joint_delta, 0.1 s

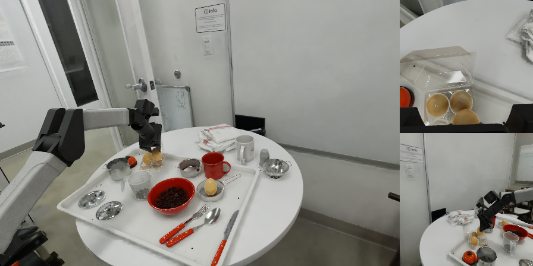R joints 10 156 136 -30 -11 -14, 623 133 102, 59 31 -75, 47 -88 1, 36. Camera 46 -511 560, 74 51 -43, 52 -85 -12

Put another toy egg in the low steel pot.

R493460524454506504489
